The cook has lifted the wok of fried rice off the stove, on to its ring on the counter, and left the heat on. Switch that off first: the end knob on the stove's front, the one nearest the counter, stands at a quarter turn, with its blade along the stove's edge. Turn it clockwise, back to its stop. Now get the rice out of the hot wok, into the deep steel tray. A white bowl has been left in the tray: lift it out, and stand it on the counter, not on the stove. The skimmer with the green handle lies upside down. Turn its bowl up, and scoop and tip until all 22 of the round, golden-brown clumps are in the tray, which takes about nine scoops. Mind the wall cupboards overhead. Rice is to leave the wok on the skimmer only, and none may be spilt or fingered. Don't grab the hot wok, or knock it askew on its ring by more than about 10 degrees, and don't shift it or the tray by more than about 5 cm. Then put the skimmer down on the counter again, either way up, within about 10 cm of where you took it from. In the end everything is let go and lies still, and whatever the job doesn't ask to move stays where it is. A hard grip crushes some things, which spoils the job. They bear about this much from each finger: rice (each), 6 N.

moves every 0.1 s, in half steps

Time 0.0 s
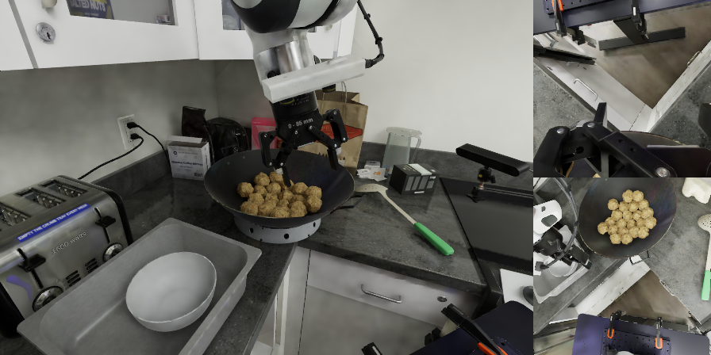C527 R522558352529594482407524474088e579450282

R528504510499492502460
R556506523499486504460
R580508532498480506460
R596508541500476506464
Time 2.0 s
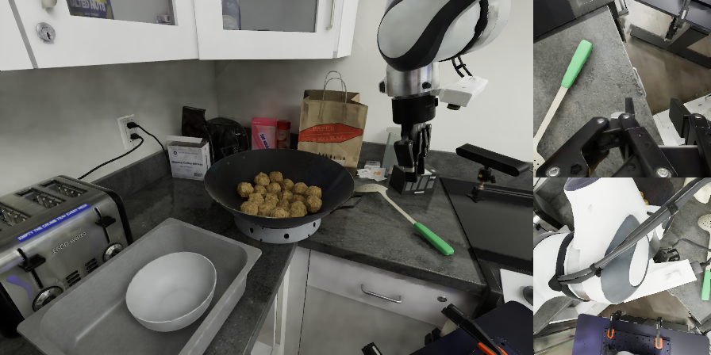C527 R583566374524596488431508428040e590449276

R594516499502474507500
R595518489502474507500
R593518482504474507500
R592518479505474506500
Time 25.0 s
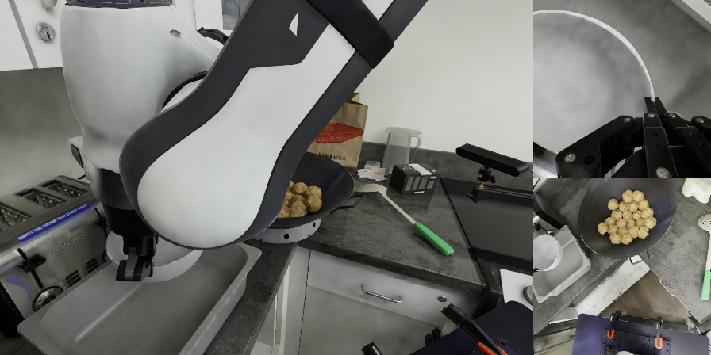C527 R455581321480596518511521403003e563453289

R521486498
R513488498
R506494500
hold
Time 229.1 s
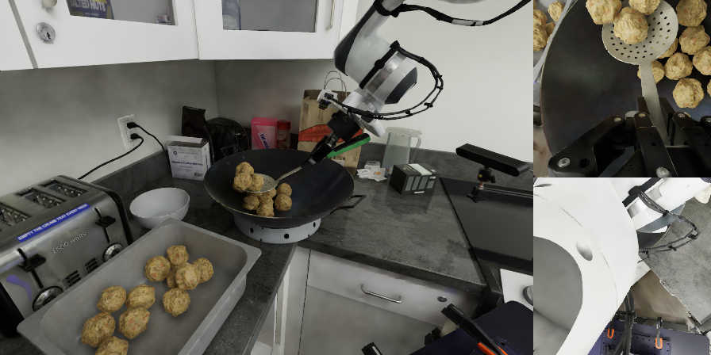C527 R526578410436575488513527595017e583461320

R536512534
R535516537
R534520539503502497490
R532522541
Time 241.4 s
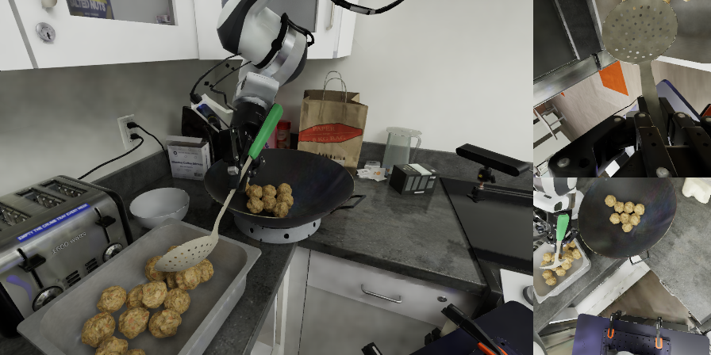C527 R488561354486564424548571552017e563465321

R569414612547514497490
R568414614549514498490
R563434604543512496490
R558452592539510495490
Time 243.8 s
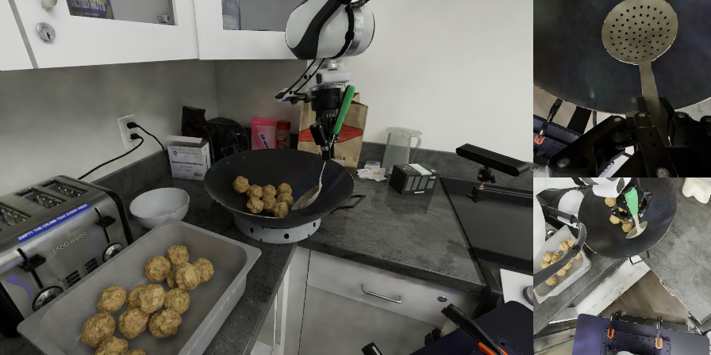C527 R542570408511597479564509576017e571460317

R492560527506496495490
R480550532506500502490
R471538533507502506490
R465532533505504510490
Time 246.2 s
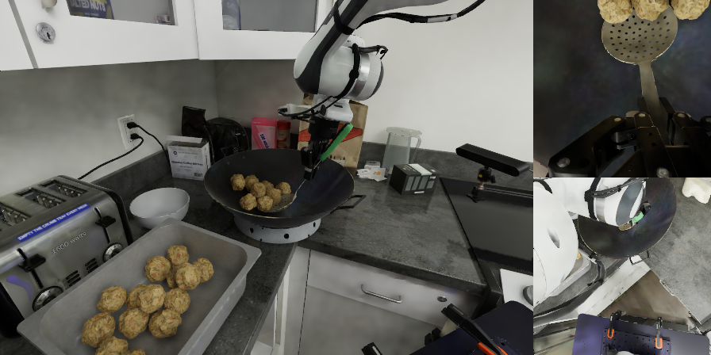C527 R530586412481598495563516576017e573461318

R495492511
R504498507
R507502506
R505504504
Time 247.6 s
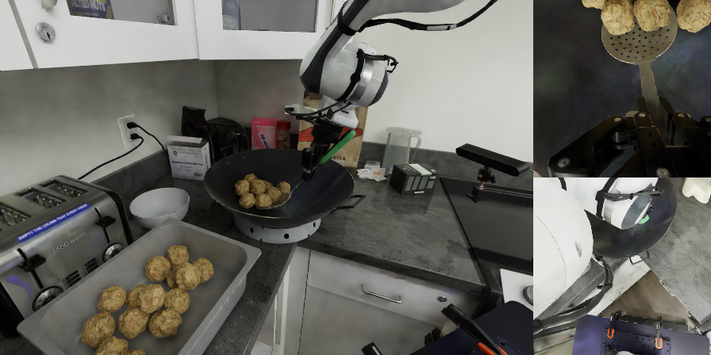C527 R529588414470595495561524575017e574462320

R463522514509502534490
R464514510511502534490
R467510505511502533490
R473514498514500529490
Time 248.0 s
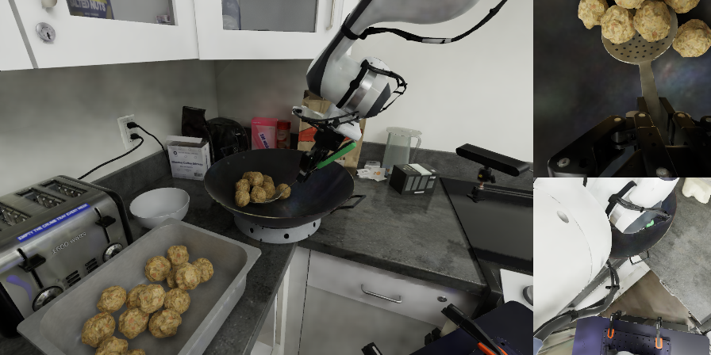C527 R525591418452588500558532575017e576464324

R477518493515498527490
R479524487517492526490
R479528486518488524490
R479514486514488517490
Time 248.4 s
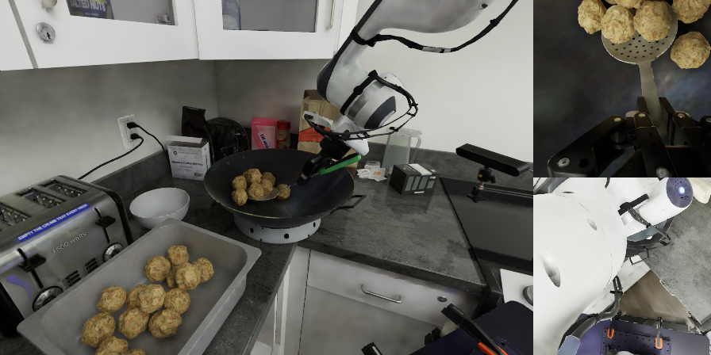C527 R526594418441581506552532579017e578465326

R477498485509492511490
R475482484508494507490
R475468484507496506490
R476454482507498506490
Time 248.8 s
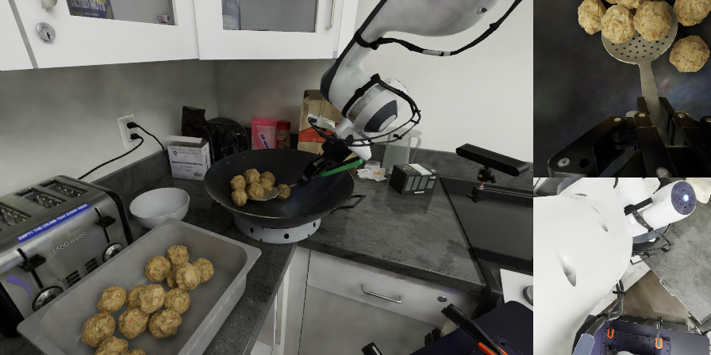C527 R526595419439579508549530582017e579465327

R478442481508498507490
R482432478511498505490
R485428473511498505490
R502430465508494507490
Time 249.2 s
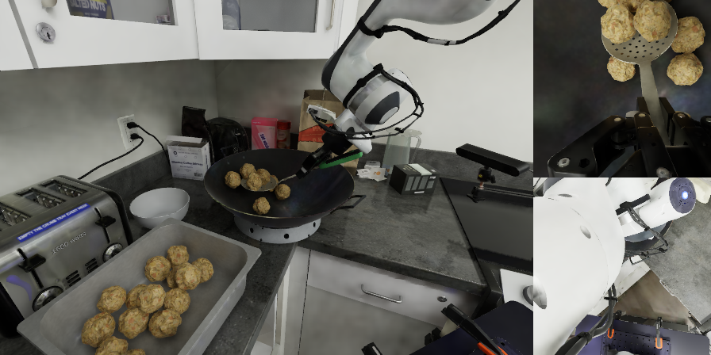C527 R525587420438577512549526583017e580463323

R519434458508490509490
R521452456503492505490
R516470455498492506490
R505486456496494505490
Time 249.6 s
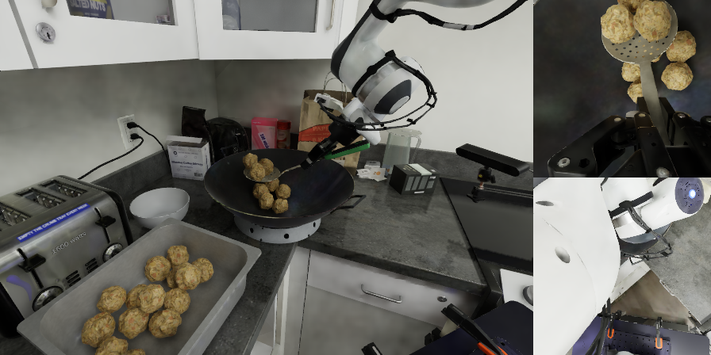C527 R528581420437576515547523585017e581460319

R496494457494494505490
R492498458495494503490
R491496460495494503490
R493494467497496503490
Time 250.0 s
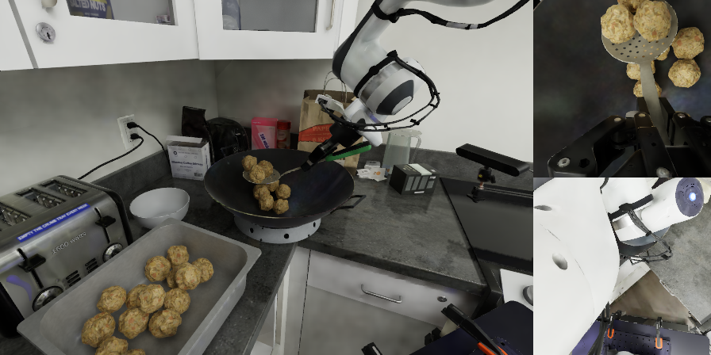C527 R527581417436576512545525586017e581459317

R496492478
R499492489
R499494496
hold
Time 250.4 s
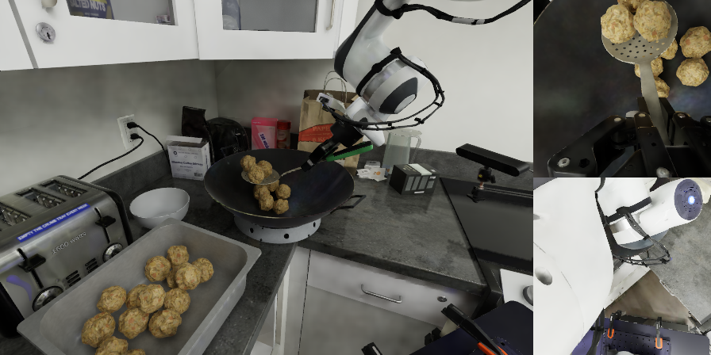C527 R527580414435575511544525586017e581458315

R499502504
R499504504
R499504504
R499504504
R499504504
R499504504
R501504504
R499504504
R499504504
R501504504
R501504504
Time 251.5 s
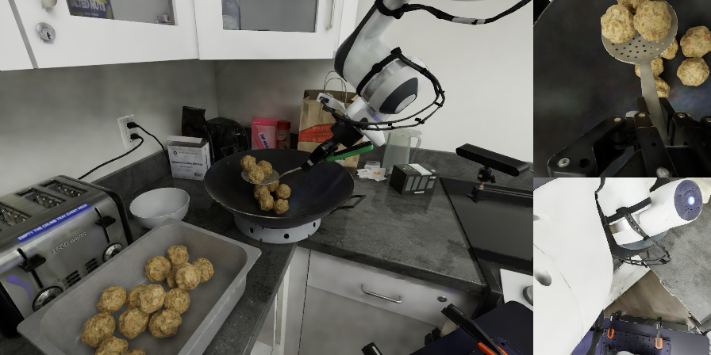C527 R527580414435575511544526586017e581458315

R500502506
R500500506
R500500506
R500498506
R501500504
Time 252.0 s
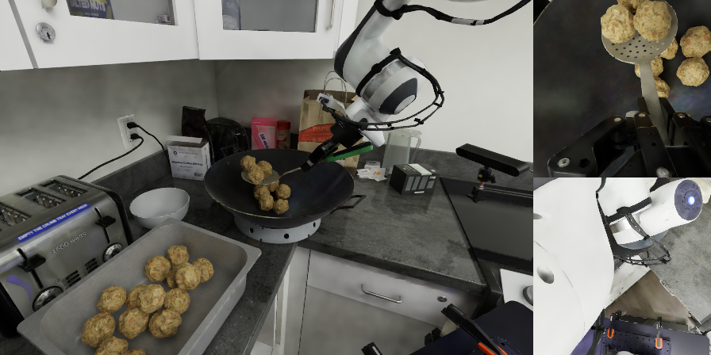C527 R527580414435575511544526586017e581458316

hold
hold
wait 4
R493484494500494506490
R487468486502488513490
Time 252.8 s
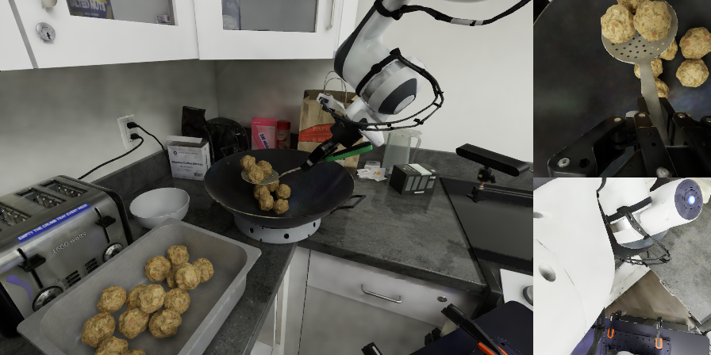C527 R526580415434575511543525586017e582458316

R475452472501480517490
R466440461501472519490
R456434445500464515490
R447436432499458510490
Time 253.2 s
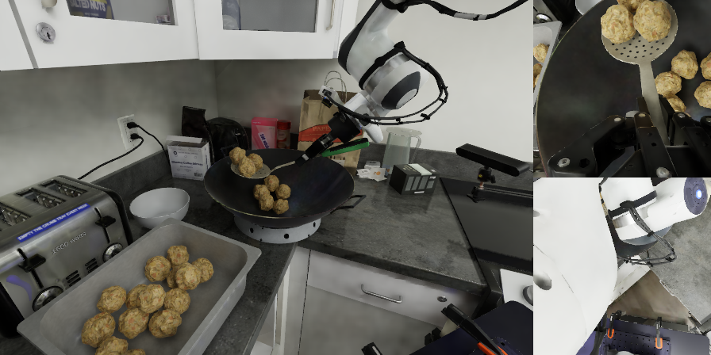C527 R521574411427568503529528591017e582458315

R444448421499454504490
R443460410498450499490
R445476404499450498490
R449486399499450496490
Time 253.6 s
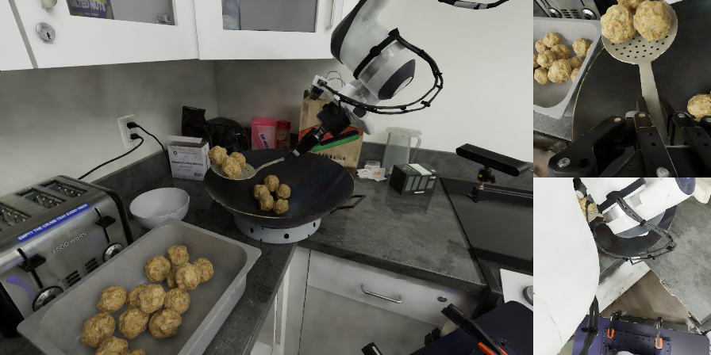C527 R512568401427566486507527596017e581457313

R458494396499450496490
R465498394497452495490
R477502389497454495490
R484504387498454493490
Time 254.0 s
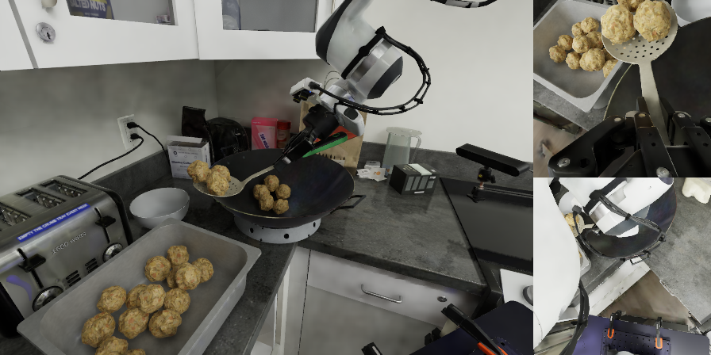C527 R505568388432567470485527595017e579457312

R492506385500458494490
R502512380499460489490
R510514376500462487490
R515516379500464485490
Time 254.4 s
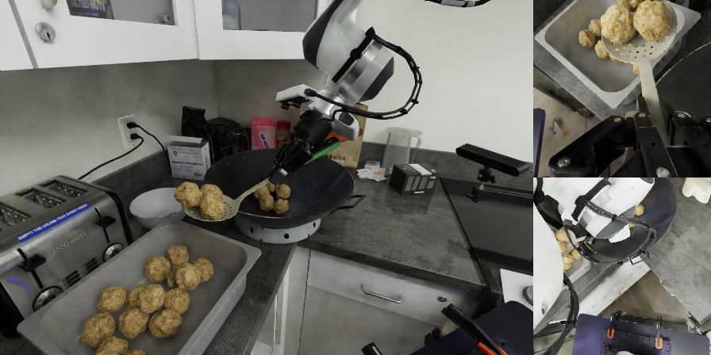C527 R503571375439568459468527591017e578456311

R519514387499468483490
R521514394496472480490
R521512408491476472490
R520512418487478467490
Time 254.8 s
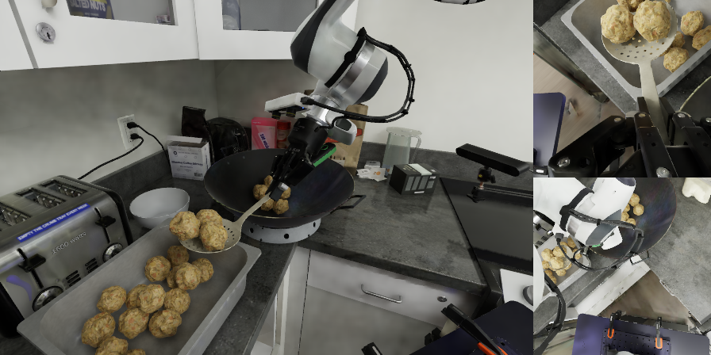C527 R503574363451571450458531586017e577455308

R515512434482484461490
R512510445479488458490
R506510460475494457490
R502512471471498458490
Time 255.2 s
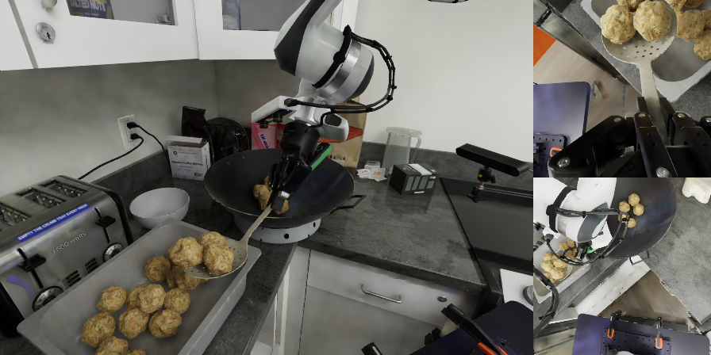C527 R504575356465574442460544580017e575456309

R499516481468504459490
R498520487466508461490
R497520489465512463490
R497518491465514463490
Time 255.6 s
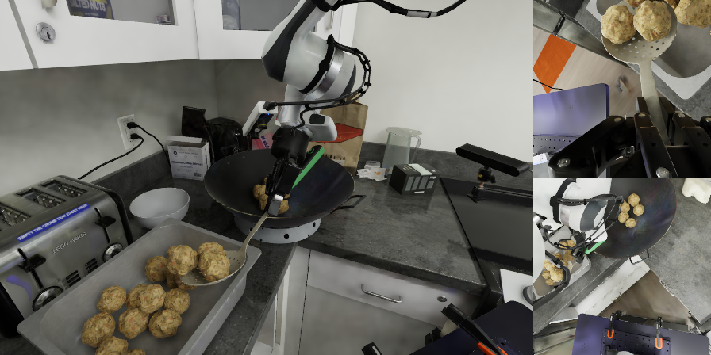C527 R502577354473569433473561575017e572460316

R498512491466516461490
R498508491468516461490
R498502493468516459490
R496498493470516460490
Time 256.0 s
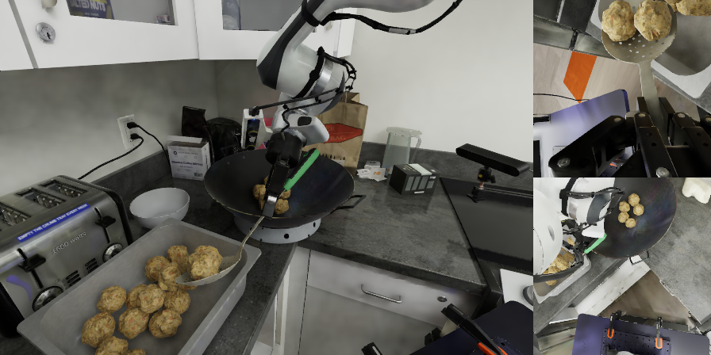C527 R500578353474563427488573567017e571464323

R496494493470516460490
R494492492470516460490
R492488491470516460490
R490486491470516460490
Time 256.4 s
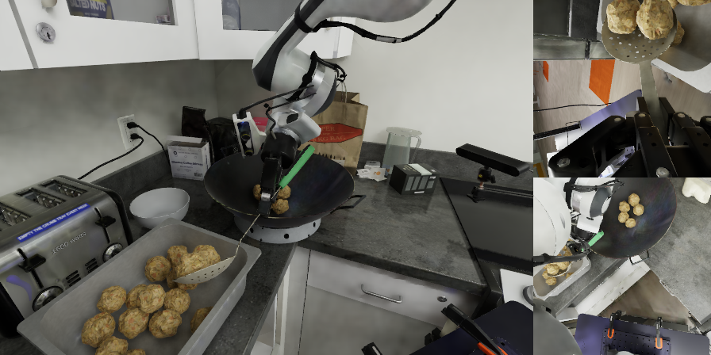C527 R498576353477556421509582556017e569468327

R488480490468516459490
R485474487468518459490
R483462487468516459490
R483454487468516461490
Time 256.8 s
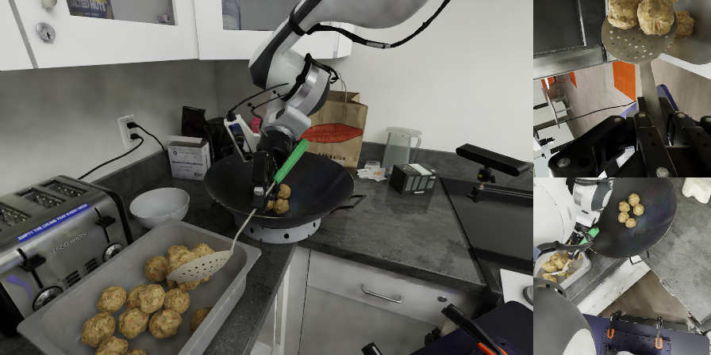C527 R496572352478549415527586543017e567471331

R483436489466514461490
R484426491465512463490
R491446495476508470490
R497474497483504478490
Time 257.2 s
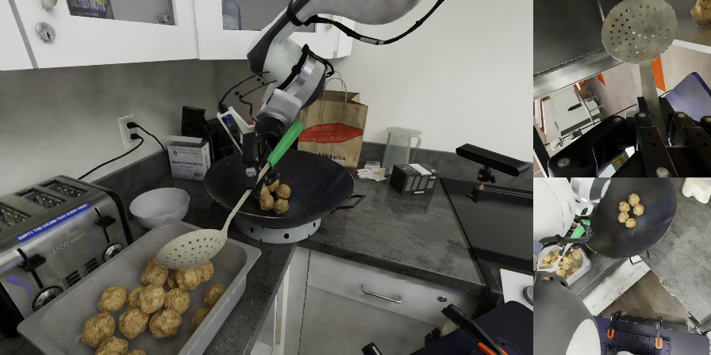C527 R494563352478540411540587529017e567472332

R502496494490500485490
R503506490493498488490
R503508490493498488490
R503508490495498488490
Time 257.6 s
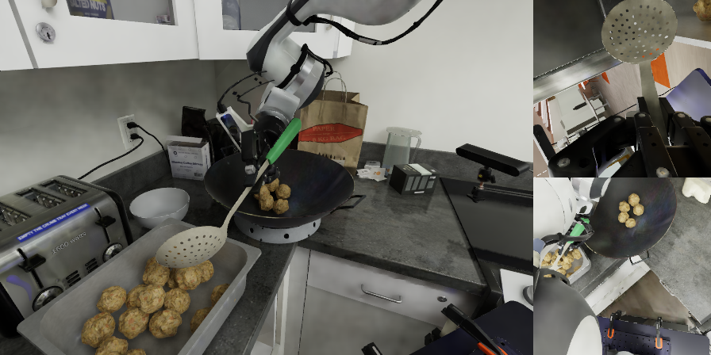C527 R493561352479538410543586526017e566473332

R502506492497498491490
R503504497
R504502499
R506500502
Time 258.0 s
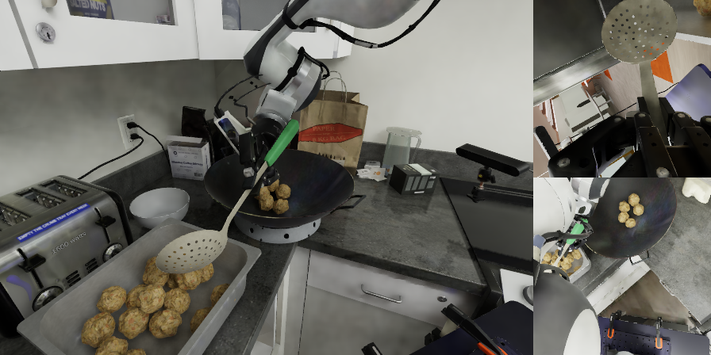C527 R493562351480537409546585525017e565473333

R506500502
R504502501
R504502499
R504502499
R504502499
hold
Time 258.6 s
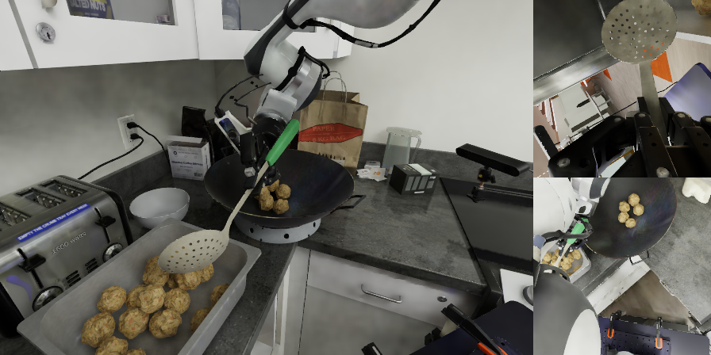C527 R494562351481538409546585525017e565473333

hold
hold
hold
R515490521516504501490
R531480543531510501490
